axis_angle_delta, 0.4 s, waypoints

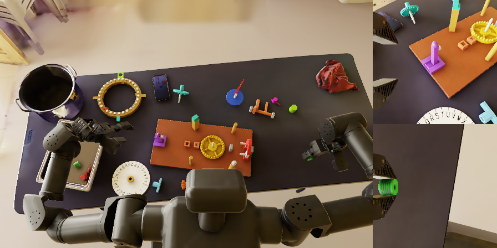R 322 -491 80, -1 0 -100, -25 97 0, 27. L 400 342 181, 34 -44 -83, -61 57 -55, 60. Camera -47 52 1351, 39 2 -92, 1 -100 -2

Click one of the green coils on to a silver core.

right position: 1.7 6.6 4.3; rotation: 0.01 -0.01 1.00 26.9; gripper: 0.0
left position: 0.0 0.0 0.0; gripper: 6.0
